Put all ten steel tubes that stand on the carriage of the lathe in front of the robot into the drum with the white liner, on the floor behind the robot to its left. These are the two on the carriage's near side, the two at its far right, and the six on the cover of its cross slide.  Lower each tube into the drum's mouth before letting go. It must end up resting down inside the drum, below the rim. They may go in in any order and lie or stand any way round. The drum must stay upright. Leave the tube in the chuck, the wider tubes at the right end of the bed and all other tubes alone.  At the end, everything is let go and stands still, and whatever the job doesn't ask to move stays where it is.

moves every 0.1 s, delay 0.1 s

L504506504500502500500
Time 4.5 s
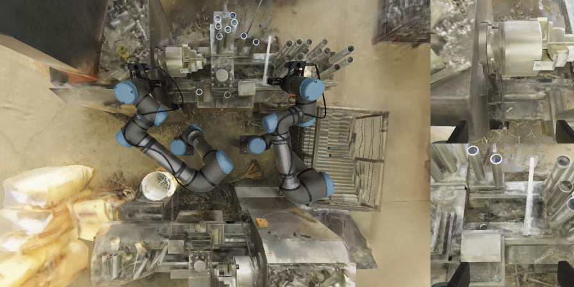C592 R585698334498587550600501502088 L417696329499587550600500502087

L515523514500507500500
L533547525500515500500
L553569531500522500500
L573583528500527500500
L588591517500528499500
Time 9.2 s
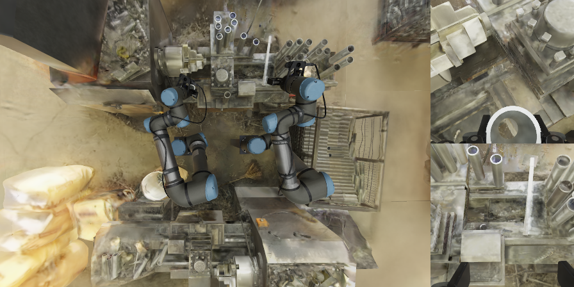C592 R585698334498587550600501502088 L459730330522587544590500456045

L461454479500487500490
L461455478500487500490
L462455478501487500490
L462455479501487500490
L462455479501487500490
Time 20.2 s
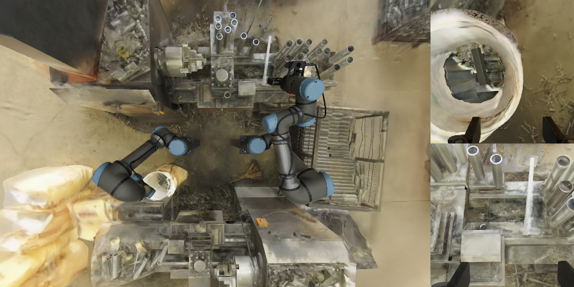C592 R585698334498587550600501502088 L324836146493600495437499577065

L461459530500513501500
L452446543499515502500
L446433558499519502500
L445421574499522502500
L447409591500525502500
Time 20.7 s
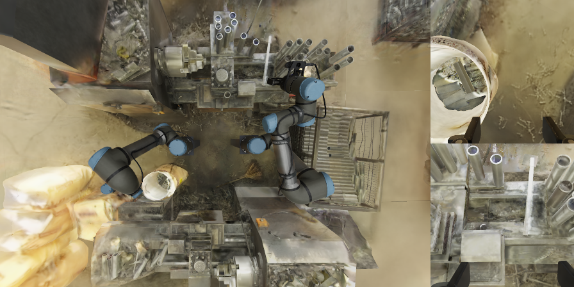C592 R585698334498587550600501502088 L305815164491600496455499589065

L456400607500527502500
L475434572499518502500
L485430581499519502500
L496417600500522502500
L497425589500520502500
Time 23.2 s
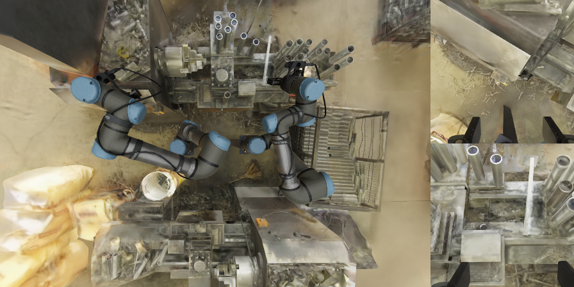C592 R585698334498587550600501502088 L394682299489598518585500553065

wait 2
L501500502500501500500
L501504508501503500500
L502509519501506501500
L505515530502510501500
L510519540502513502500
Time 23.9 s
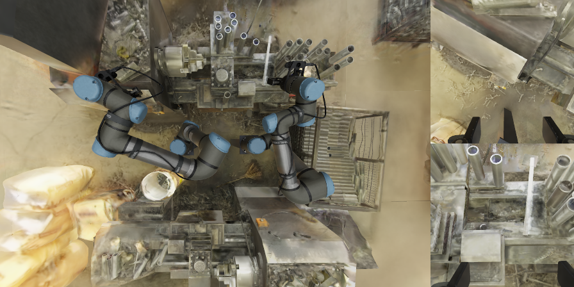C592 R585698334498587550600501502088 L395685305489597520588501547065

L517524548503515502500
L526529556504517502500
L537533560504520501500
L551537563505522501500
L565541561505523501500
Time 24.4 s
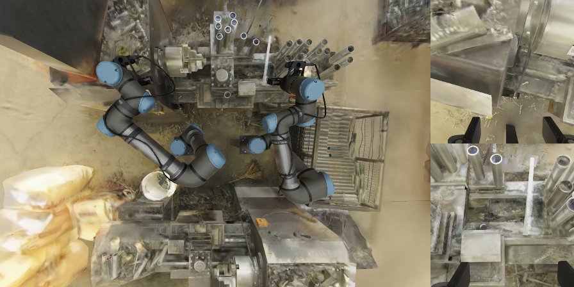C592 R585698334498587550600501502088 L405696327492596527597501523065

L579544557506523501500
L592546549506524500500
L602547538506525499500
L610548525505525499500
L613547511505525498500
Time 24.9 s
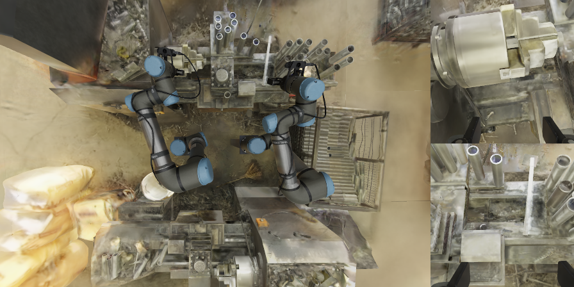C592 R585698334498587550600501502088 L444717351504593537599502485065

L615546497505524498500
L610544484505523497500
L604541473504521497500
L593537466504519497500
L581532462503517497500
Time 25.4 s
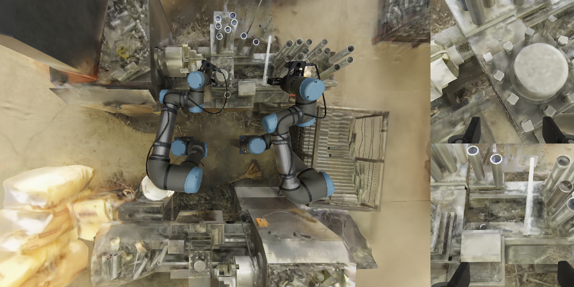C592 R585698334498587550600501502088 L495737348522589540587501451065

L568528461502515497500
L553522465501513498500
L539517471501509498500
L522510482501505499500
L509505492
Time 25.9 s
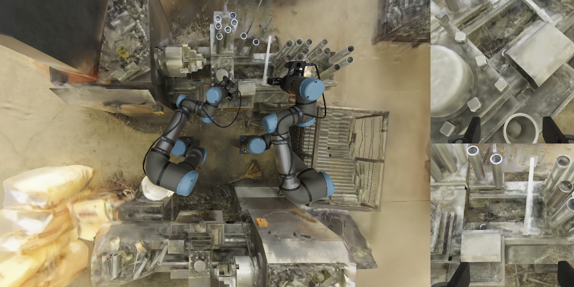C592 R585698334498587550600501502088 L522747333533587537575500434065

L502501498
hold
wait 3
L500506500
L500512499
L500517499
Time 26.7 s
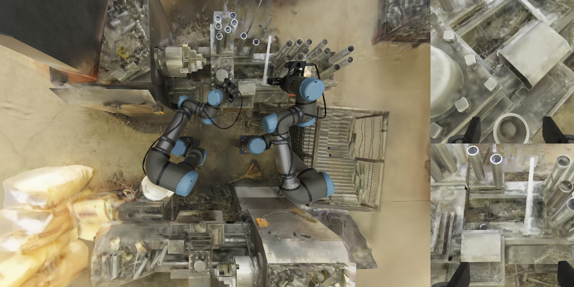C592 R585698334498587550600501502088 L523749332534587537574500433065

L500517499
L500514499500501500500
L500513499
L500514500
L500516500
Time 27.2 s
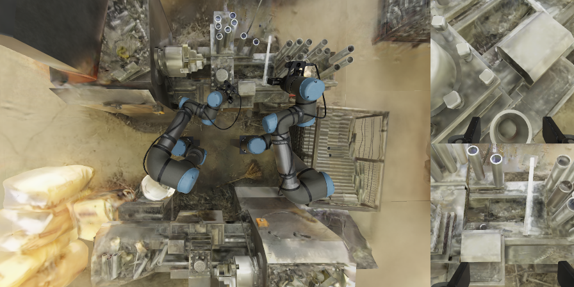C592 R585698334498587550600501502088 L523756331534587537574500433065

L500517500
L500517500
L500517500
L500516500
L500510500
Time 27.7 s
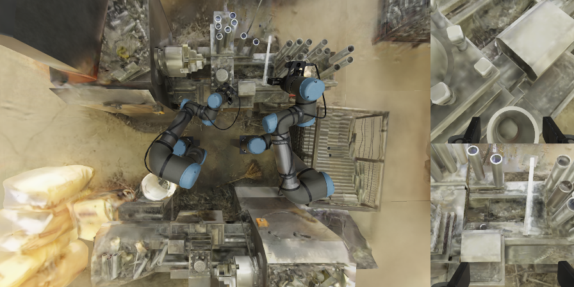C592 R585698334498587550600501502088 L523763331534587537574500433065

L500504500500500500460
L500500500500500500460
L500500500500500500460
L500500500500500500460
L500499500500500500460
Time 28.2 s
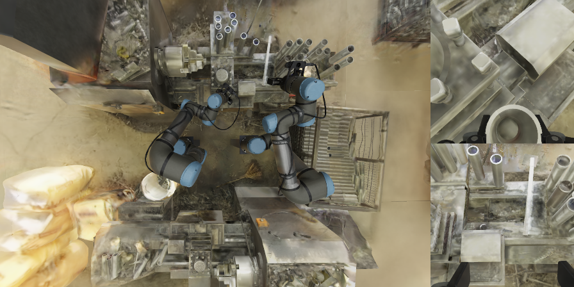C592 R585698334498587550600501502088 L523765331534587537574500433045

L500499500500500500460
L500499500500500500460
hold
L500489501
L499479500
L490464500500497500490
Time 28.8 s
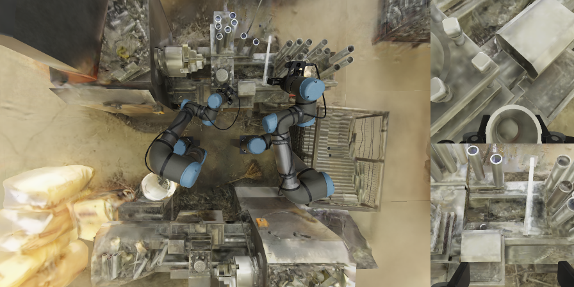C592 R585698334498587550600501502088 L523763331534587537574500433045

L481457498500495500490
L466452496500490500490
L456454493501487500490
L447457492501484500490
L445461492501484499490
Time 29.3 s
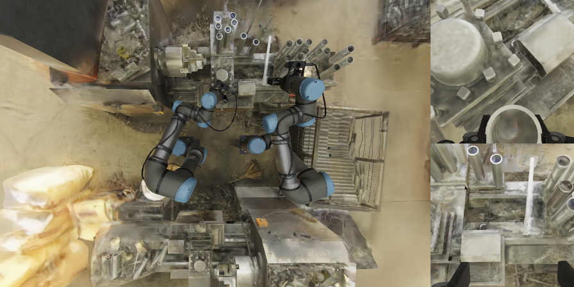C592 R585698334498587550600501502088 L507743328527587541584500445045

L443464491500484499490
L443464491500484500490
L443463490500484500490
L444462491501484500490
L444463491501484500490
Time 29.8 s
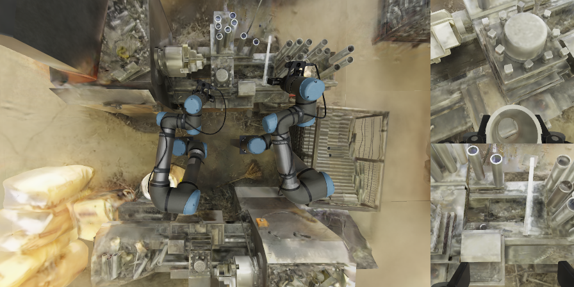C592 R585698334498587550600501502088 L484728323517587546594499466045

L444463491501484500490
L443463491500484500490
L443462491500484500490
L443462491500485500490
L443463491501485500490
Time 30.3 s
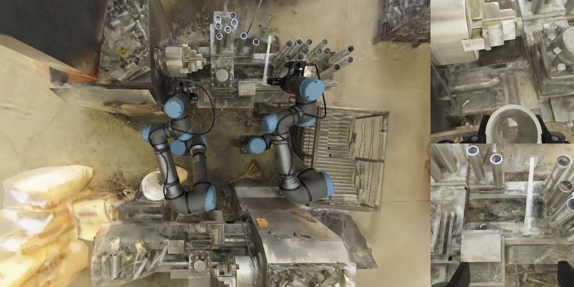C592 R585698334498587550600501502088 L458712318505587549600499491045

L443463491501484500490
L444463491501484500490
L444462490500484500490
L443463490500484501490
L443463490500484501490
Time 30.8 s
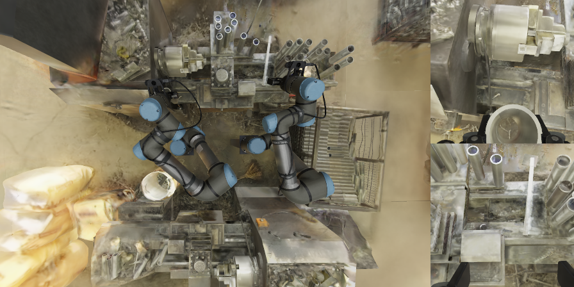C592 R585698334498587550600501502088 L432695313493587549599499516045

L443464490500484500490
L443463490501484500490
L443464491500484500490
L443464491500484500490
L443464490500484500490
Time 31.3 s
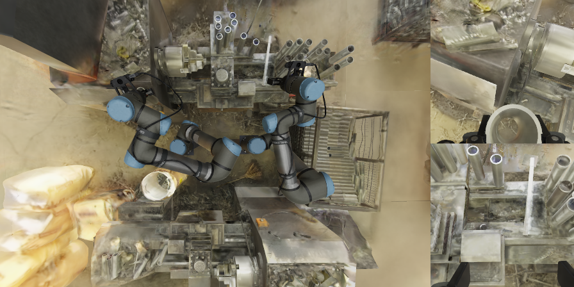C592 R585698334498587550600501502088 L403677308479587545590500543045

L443464489500484500490
L443464490500484500490
L449468491500486500490
L455472492500488500490
L474484495500493500490
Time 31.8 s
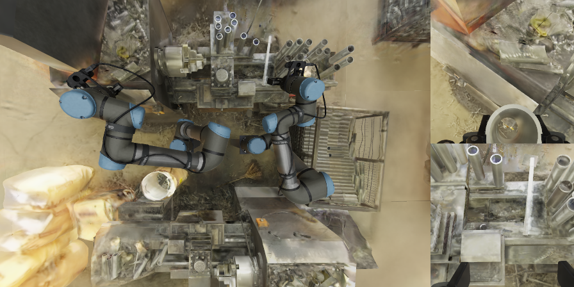C592 R585698334498587550600501502088 L381663303470587539579500562045

L489493498500497500490
hold
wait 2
L493502500500499500490
L476507497500496499490
L450517490499491498490
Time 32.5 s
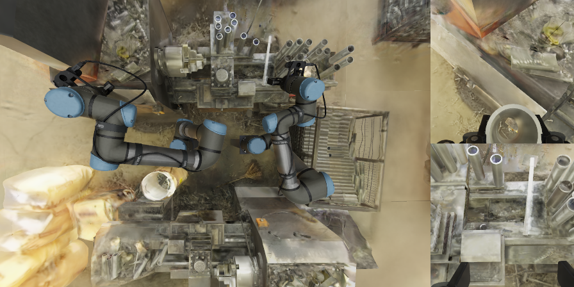C592 R585698334498587550600501502088 L375660302468587538576500565045

L423529480498486497490
L402542468498482496490
L386555452498479495490
L378569431498476494490
L422547450498484496490
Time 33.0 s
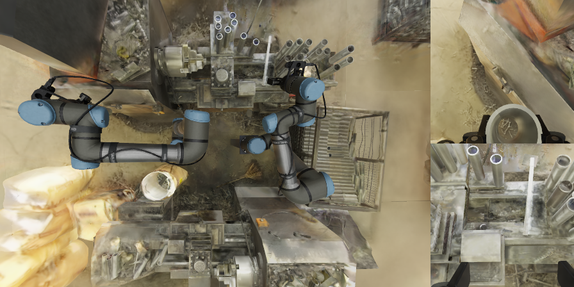C592 R585698334498587550600501502088 L335678287465589527557498582045

L423557435498482495490
L417574412499477494490
L428567419499480495490
L442573410499479495490
L448590387499476494490
